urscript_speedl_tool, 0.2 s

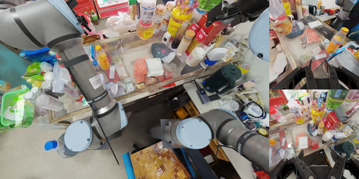R 313 276 370, 2 88 47, 100 -1 -2, 88. L -327 560 665, 63 72 -29, -31 -12 -94, 42. Camera 737, 1 93 37, 100 -1 0

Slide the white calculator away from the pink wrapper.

speedl(in_tool([0.000, 0.000, 0.000, 0.00, 0.00, 0.00]), a=5) # right
rq_move(0) # right
speedl(in_tool([-0.010, 0.001, -0.027, 0.07, 0.07, -0.12]), a=5) # left
rq_move(134) # left
